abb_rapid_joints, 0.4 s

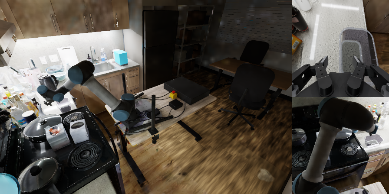R joints -237 -46 85 -147 -114 36, 448 -624 69, -18 -48 -86, -98 16 12, 62. Camera 568 789 885, -58 -58 -56, -71 71 0
MoveAbsJ [-236.7,-46.5,84.9,-147.5,-114.5,36.2], vmax, fine, tool0;
g_MoveTo 62.1;

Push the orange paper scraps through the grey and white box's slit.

MoveAbsJ [-230.2,-55.5,89.5,-138.9,-109.2,44.8], vmax, fine, tool0;
g_MoveTo 62.3;
